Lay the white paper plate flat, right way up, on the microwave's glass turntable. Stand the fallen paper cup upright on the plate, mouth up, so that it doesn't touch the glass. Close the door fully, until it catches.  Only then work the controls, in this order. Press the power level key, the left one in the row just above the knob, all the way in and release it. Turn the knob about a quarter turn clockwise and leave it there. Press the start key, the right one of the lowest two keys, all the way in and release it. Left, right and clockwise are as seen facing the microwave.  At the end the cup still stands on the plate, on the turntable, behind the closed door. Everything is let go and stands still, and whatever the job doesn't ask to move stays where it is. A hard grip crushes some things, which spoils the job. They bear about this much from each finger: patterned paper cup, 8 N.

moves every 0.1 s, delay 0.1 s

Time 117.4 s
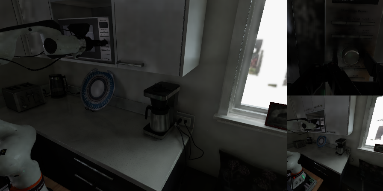C522 R438516517550501587587501450049e329540389

R497517481
R498516485
R500517489
R500515493501498497500
R501513495501498497500
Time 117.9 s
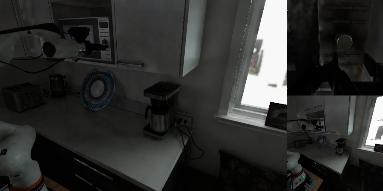C522 R439521513551503586586502449049e327541387

R502510496501498497500
R501505496502499497500
R501503497502499496460
R501502498502499496460
R501502498502499496460
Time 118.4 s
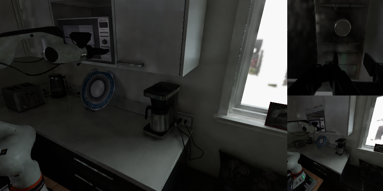C522 R440528513550503586586502450040e327541387

R501503499502499496467
R500502499502499496482
R499499499502500496492
R498497499502500496500
R498495499502500496500
